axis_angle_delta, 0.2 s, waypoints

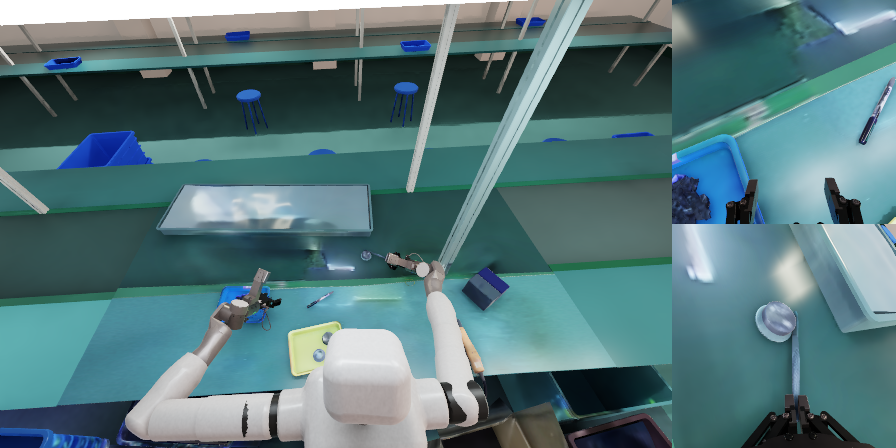R 686 -232 34, 65 52 -55, 75 -39 53, 3. L 458 319 132, 58 -29 -76, -44 -90 0, 63. Camera -92 43 1219, 66 -2 -75, -6 -100 -3

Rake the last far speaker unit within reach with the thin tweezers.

right position: -2.2 1.4 0.0; rotation: 0.00 0.00 1.00 8.1; gripper: 0.0
left position: 0.0 0.0 0.0; rotation: -0.34 0.90 -0.28 0.1; gripper: 6.3
